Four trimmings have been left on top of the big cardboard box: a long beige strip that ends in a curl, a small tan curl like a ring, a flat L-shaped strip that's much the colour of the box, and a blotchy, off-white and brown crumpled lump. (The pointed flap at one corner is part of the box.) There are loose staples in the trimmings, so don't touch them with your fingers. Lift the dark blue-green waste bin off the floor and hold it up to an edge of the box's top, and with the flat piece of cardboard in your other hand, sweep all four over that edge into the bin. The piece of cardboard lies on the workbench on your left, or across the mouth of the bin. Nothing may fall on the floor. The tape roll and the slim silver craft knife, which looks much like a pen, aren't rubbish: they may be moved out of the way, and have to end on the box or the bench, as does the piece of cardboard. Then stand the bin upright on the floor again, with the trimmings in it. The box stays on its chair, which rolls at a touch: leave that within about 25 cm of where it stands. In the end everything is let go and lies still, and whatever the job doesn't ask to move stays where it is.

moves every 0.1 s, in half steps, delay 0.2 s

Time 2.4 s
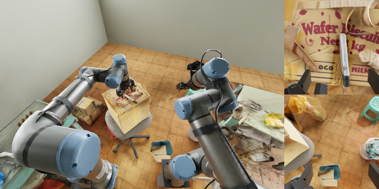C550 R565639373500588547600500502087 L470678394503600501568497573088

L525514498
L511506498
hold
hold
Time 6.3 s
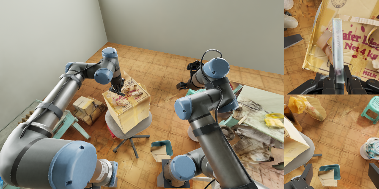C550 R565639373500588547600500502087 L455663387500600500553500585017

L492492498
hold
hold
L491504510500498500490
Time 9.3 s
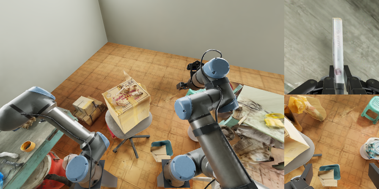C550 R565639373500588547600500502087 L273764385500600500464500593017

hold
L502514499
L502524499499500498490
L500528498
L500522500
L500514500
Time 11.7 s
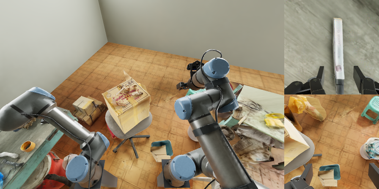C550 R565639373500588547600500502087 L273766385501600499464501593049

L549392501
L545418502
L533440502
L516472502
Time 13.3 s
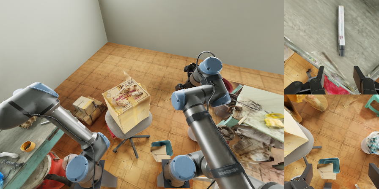C550 R566652379497594535600500507087 L283742385501600500464501593049

R562708525457484527500
R568716506463488536500
R572712490468490542500
R568702473477496546500
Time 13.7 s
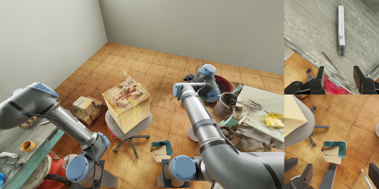C550 R575687385482598508598516515087 L283742385501600500464501593049

R563684461483498545500
R552660455490504543500
R539630456495504538500
R527598463497506530500
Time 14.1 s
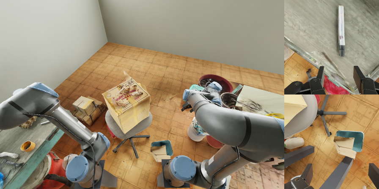C550 R587722381456590494589544513087 L283742385501600500464501593049

R516560475500504518500
R507528487500502508500
R503506497
hold
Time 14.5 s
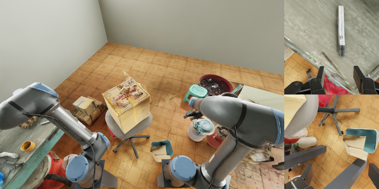C550 R592738375441581494580559510087 L283742385501600500464501593049

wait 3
R500506500
R505516503497500503500
R513534505497498505500
R523554507494498509500
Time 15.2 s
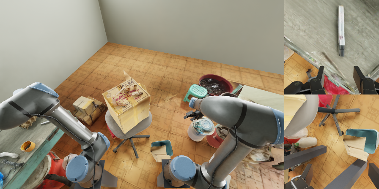C550 R592739374441580494580560510087 L283742385501600500464501593049

R529574507493498513500
R534594506492498517500
R536612502493498521500
R536630494493498523500
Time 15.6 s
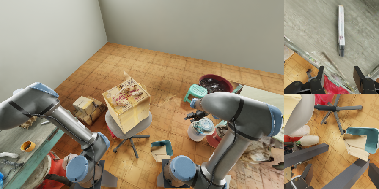C550 R596749376436576490576565509087 L283742385501600500464501593049

R537646484492500527500
R532662470491502529500
R526676459493504529500
R517686444495504532500
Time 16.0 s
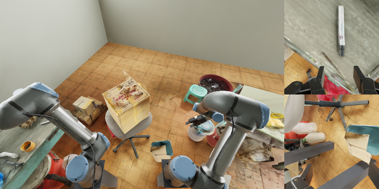C550 R603773374426565486565576506087 L283742385501600500464501593049

R506692432497506532500
R493692418498508533500
R478688409500510533500
R465684397500510533500
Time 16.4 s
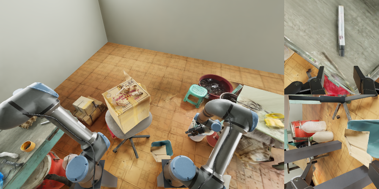C550 R605806364414549487549587501087 L283742385501600500464501593049

R452674392501512531500
R438662389501514529500
R431644391502514525500
R426628396503514523500
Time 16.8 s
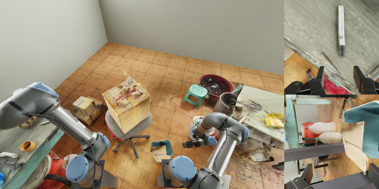C550 R599839346405531493531595499087 L283742385501600500464501593049

R426608406503512521500
R427590417504512519500
R438570432503510515500
R452548450502508511500
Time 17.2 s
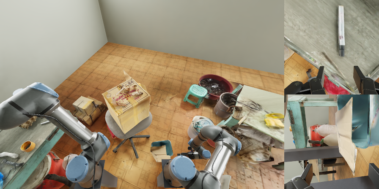C550 R586861328401517502517599499087 L283742385501600500464501593049

R470528470501504506500
R487512487
R497504497
hold
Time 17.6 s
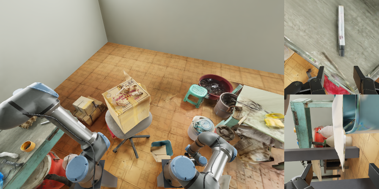C550 R578869319401510506510599499087 L283742385501600500464501593049

hold
hold
R488504499501500504460
R478508499500500508460
R469512499501502513460
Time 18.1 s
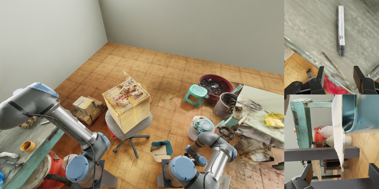C550 R578870319401510506510599499087 L283742385501600500464501593049

R469512499501502513460
R469508501502502511475
R467504500501500506484
R469502503499500504495
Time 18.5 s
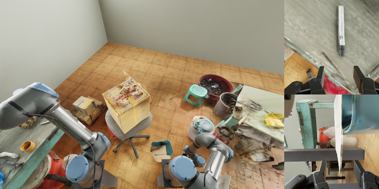C550 R573872319400503507503600500041 L283742385501600500464501593049

R469504501
R473502500
R484502498500500500469
R494500501500500500470
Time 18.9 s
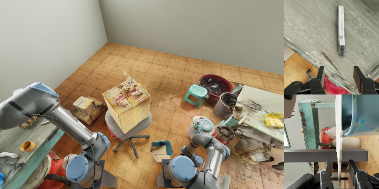C550 R567872319400501507501600500030 L283742385501600500464501593049

R500500500500500500470
R500500500500500500486
R500500500500500500495
hold
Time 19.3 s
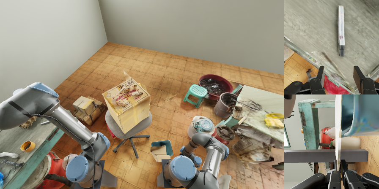C550 R566872319400501507501600500004 L283742385501600500464501593049

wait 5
R500480500
R500460500
R502442500
R503444503
R501464502
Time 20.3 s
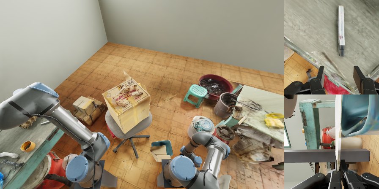C550 R566868319400500507500600499003 L283742385501600500464501593049

R501484502
hold
hold
hold
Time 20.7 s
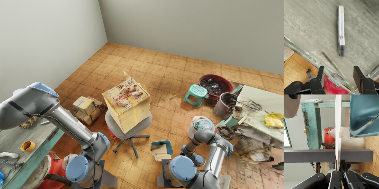C550 R566863319400501507501600500003 L283742385501600500464501593049

R505496505
R517490514499496498497
R534480529497494493497
R553466545495490488497
R568454561492488482497
R581440575489484477497
R593424586488484472497
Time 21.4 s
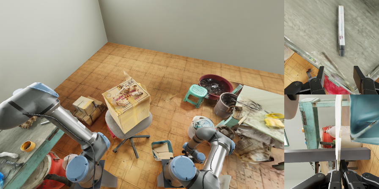C550 R572858325400505503505600498003 L283742385501600500464501593049

R601408596487484468497
R605392605486486464497
R605378611485486457497
R606362616484490453497
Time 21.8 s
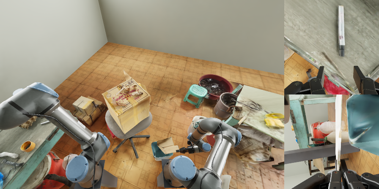C550 R589844340403523493523597491003 L283742385501600500464501593049

R604346615486494447497
R598332616487502443497
R589318609489506442497
R581306608491514440497
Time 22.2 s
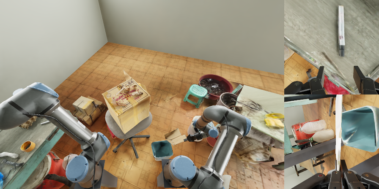C550 R608819361414549484551584485003 L283742385501600500464501593049

R573294599495518441497
R561288588500524440497
R549284577503530443497
R540284565509536445497
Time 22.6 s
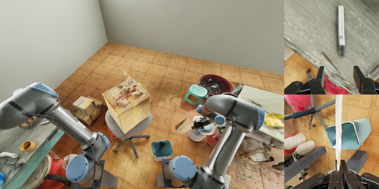C550 R622784380437576488577559475003 L283742385501600500464501593049

R531284552514538450497
R522288538517540455497
R514296526522542460497
R508306516525544465497
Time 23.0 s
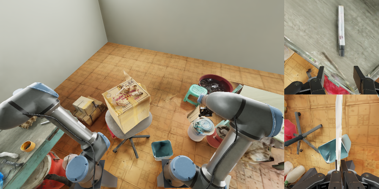C550 R629745391465593503585534460003 L283742385501600500464501593049

R501320504528542470497
R497336495526538475497
R495352488527536480497
R495372486524532485497
